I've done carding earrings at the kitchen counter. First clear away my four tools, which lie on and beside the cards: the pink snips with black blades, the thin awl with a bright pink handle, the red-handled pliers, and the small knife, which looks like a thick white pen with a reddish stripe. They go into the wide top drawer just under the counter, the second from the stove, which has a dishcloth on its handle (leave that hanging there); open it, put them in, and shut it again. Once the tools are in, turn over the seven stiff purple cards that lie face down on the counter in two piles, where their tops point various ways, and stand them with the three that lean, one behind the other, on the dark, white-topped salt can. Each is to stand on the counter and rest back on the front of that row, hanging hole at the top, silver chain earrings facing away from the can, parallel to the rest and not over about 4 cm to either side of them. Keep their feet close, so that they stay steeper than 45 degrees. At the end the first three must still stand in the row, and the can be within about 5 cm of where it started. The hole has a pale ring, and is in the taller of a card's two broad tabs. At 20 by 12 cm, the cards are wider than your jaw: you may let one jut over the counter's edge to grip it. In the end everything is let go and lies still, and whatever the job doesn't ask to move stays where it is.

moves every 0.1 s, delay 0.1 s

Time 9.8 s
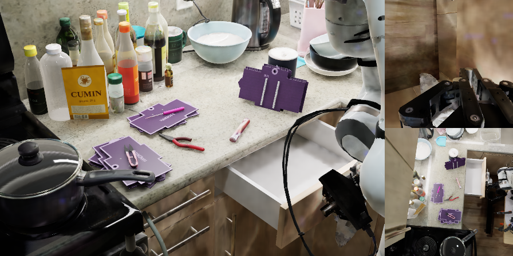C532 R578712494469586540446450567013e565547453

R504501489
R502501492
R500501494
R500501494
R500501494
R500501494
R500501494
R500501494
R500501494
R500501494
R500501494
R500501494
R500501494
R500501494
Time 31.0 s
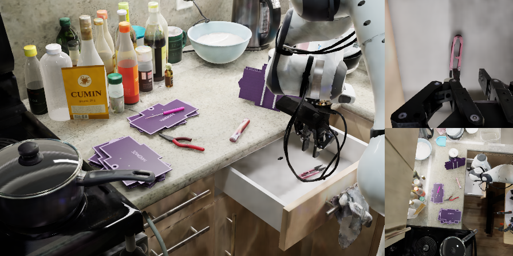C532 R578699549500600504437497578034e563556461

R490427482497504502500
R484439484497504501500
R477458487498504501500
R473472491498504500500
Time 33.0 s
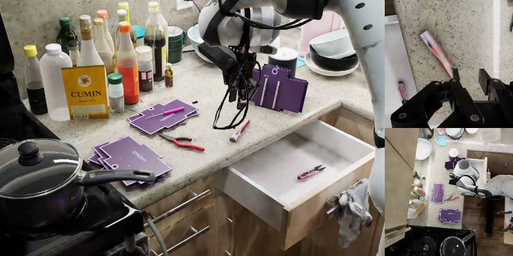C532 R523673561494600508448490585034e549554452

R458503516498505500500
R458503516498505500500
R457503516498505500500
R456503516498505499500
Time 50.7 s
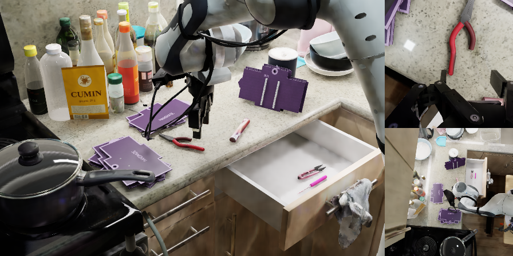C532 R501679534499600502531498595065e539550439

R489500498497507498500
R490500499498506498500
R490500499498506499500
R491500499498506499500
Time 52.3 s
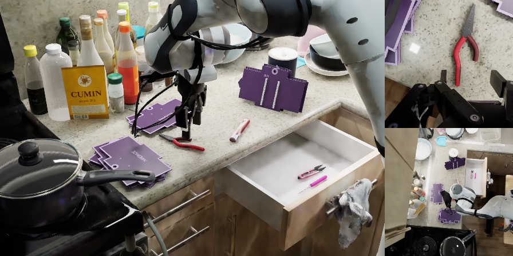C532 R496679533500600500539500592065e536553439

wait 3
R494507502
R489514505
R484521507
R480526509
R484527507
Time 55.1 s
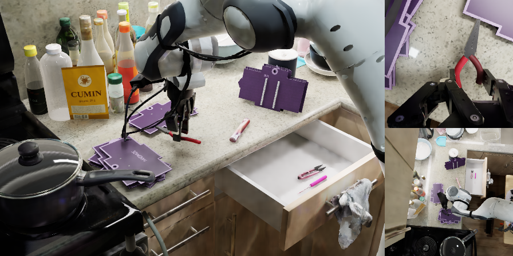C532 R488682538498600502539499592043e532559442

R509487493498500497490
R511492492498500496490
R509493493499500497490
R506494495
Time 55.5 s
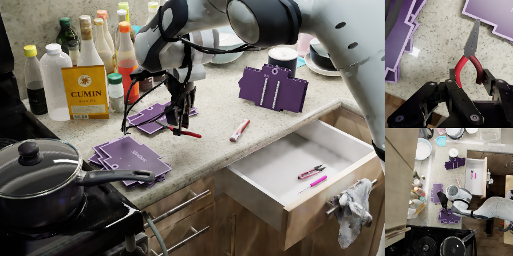C532 R490680537500600500539500592043e534557441

R502495495
R501497496
R500499498
hold
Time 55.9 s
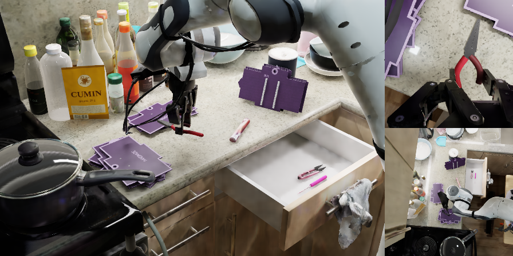C532 R490678536501600500539500592043e534555440

hold
R500501502
R499501502
R499500502
R499501502
R499501502
R499501502
R499501502
R513500501500495500490
R527500500500490500490
R539499498500486500490
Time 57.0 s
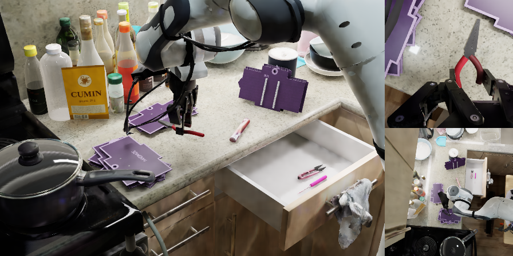C532 R492678536502600500537500593043e535554440

R546498497500483501490
R548496495500482502490
R547495493500482503490
R546495491500481503490
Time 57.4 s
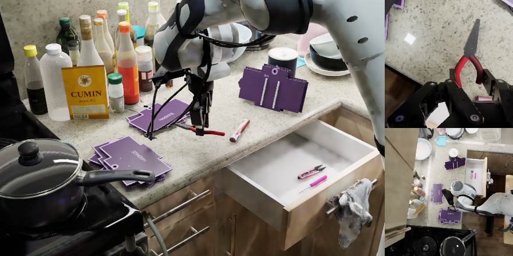C532 R506679536503600499523500597043e539551441

R545495490501481502490
R544495489501481502490
R543496488501481502490
R543496487501481503490
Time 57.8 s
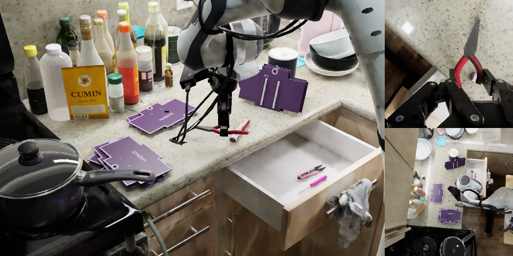C532 R520679534503600499506501600043e546546440

R544497487501481503490
R544497486501481502490
R544497486501481502490
R542498485501482502490
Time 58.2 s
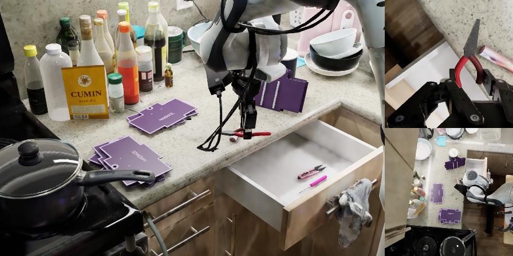C532 R534679531502600499489501599043e552542439

R542498485501482502490
R540499486501481502490
R538500487501481502490
R533502489502481502490
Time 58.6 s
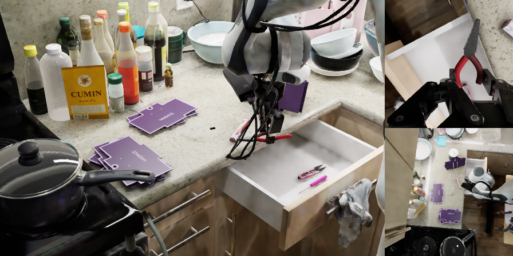C532 R546680527502600498473502596043e557539438

R529505490502481502490
R525512491502481502490
R523518492501482502490
R516528495501482502490
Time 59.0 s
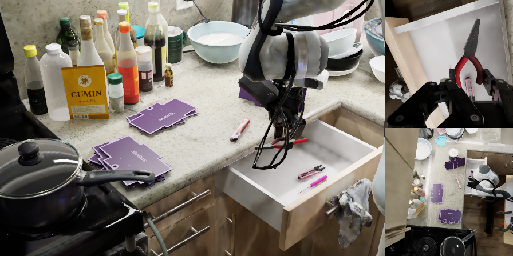C532 R555683523502600499457502590043e560538439

R509535499502482502490
R502544503502483502490
R499549505501483501490
R499551506501488501490
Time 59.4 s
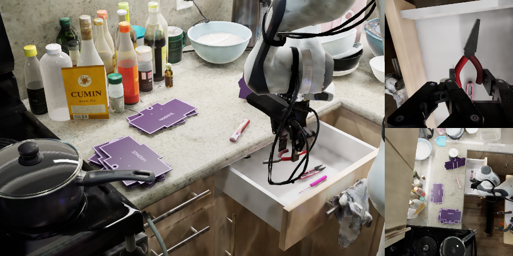C532 R557693521501600499442501582043e560541444

R499551509501492501490
R500548512502496501490
R500544513502498501490
R500537512
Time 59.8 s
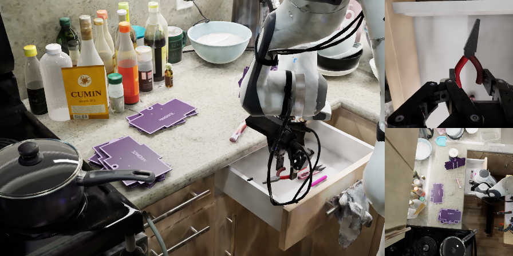C532 R557705520501600499438501578043e557548451

R500531512
R500526511
R500522511
R500519510
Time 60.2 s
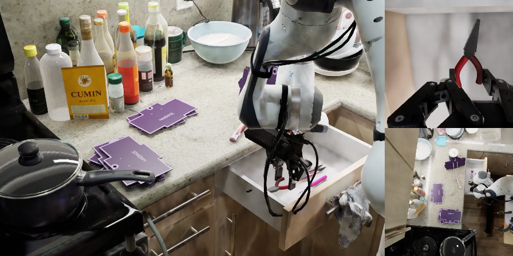C532 R557712521502600499438502578043e556553456

R500517510
R500516509
R500516509
R501516508
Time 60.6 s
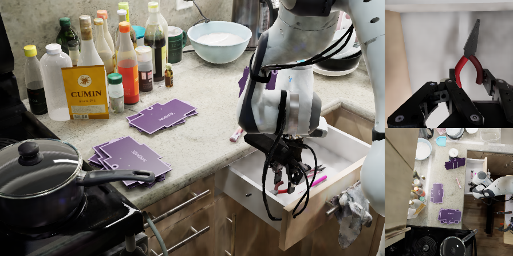C532 R556715521501600499438501578043e556556458

R501514508
R501512508
R501509508
R500507508
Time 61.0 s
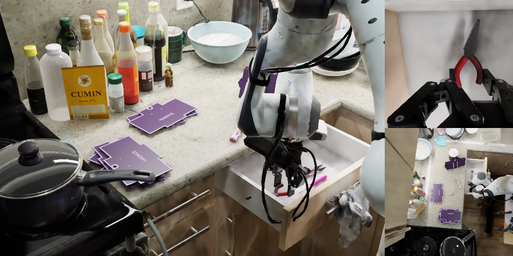C532 R557717521502600499438502578043e556557459

R500507507
R500506507
R501506506
R501505504
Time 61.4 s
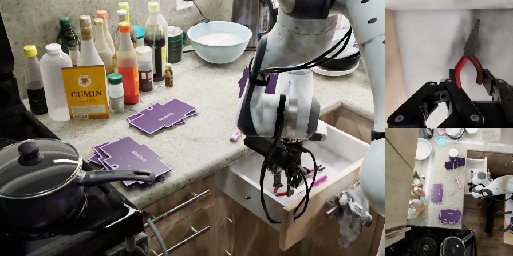C532 R557718522500600500437500578043e556558460

R501503502
hold
hold
R499498499
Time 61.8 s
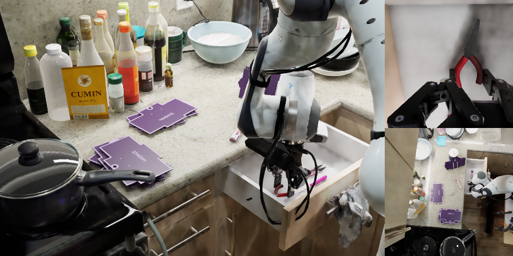C532 R557719523500600501437500578043e556559461

R499498499
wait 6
R500498499500500500516
R500497499500500500516
R500497499500500500516
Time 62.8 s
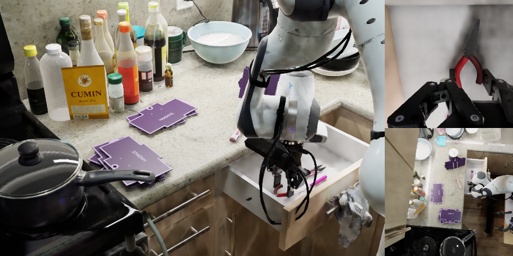C532 R557719523500600501437500578050e556559461

R500497499499500500508
R500475498
R501453497
R501434495499497500500
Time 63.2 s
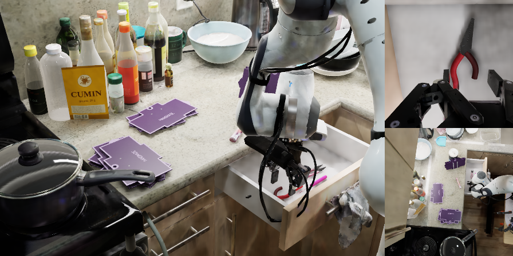C532 R556716525500600502437499578058e557556458

R501422492498495500500
R501419489498493500500
R502421488497493499500
R499432493497492499500
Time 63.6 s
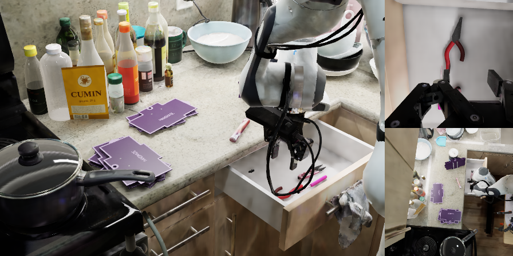C532 R555693526499600502431498572058e560544447

R495443499498492499500
R491461506498492498500
R490476511498492498500
R486488520498492497493
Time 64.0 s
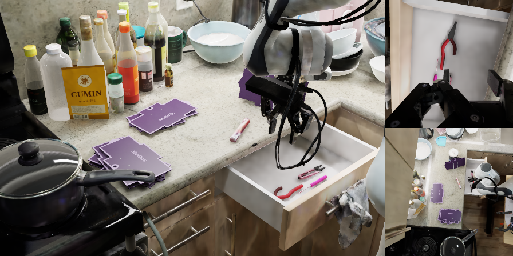C532 R552678527497600502425497566058e564537438

R484496528498492497493
R481502534498490496492
R478508539498489496500
R477512542498489496494
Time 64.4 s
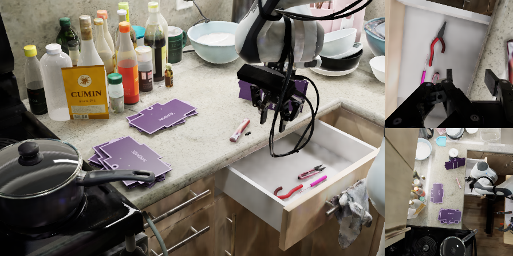C532 R545674534497600502420496560048e562538440

R477514543498489496500
R479514542498490496493
R482513538498491497500
R486512534498492497500
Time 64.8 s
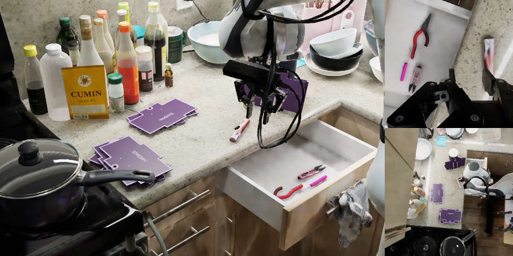C532 R537675544498600502415497552041e558544445

R493511525498495498500
R495510521498496498500
R496509518498496498500
R495508517497496498500
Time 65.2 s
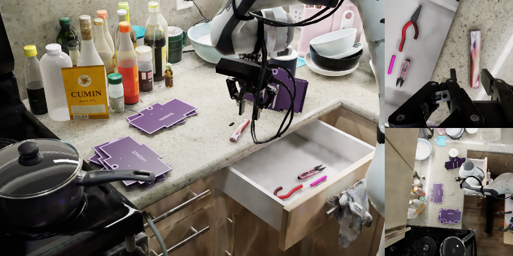C532 R534676549498600502412497548041e555547449

R496508516497496498500
R496509515498496498500
R497509514498496498500
R497510513498497498500
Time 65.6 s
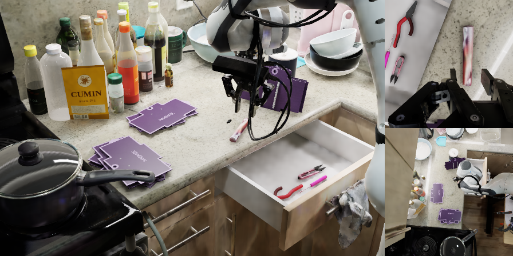C532 R531676552498600502411498546041e554550451

R498509512498497498500
R500509510498498498500
R502509508498498498500
R504508506498498498500
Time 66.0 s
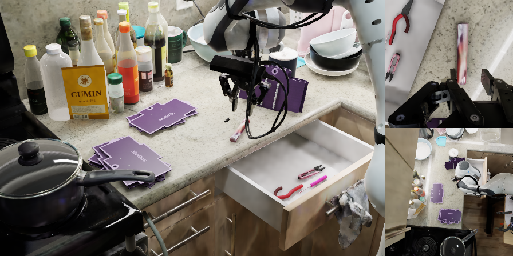C532 R530676554498600502410498545041e554551452

R504508505498499498500
R504508504498499498500
R504508504498499498500
R504507504
